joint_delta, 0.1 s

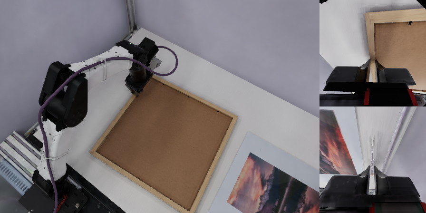R joints -31 131 108 -61 -4 -32, 375 -531 25, 11 2 -99, 4 -100 -1, 12. L joints -1 129 106 -56 -5 -1, 444 320 29, 16 9 -98, 2 -100 -9, 16. Camera 137 -6 756, 37 26 -89, 57 -82 0

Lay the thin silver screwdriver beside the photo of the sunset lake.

R496485509495509504493 L496494482527547508484
